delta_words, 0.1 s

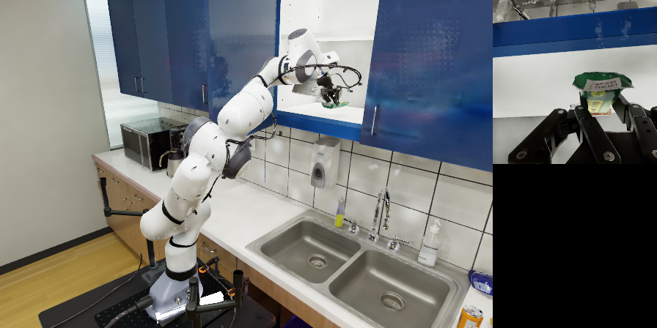R 352 187 1231, 54 73 43, -63 0 78, 36. Camera 1081, 0 35 94, 100 0 0

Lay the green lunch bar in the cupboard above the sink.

R right 27 down 11 away 19 tipaway 0 close 36
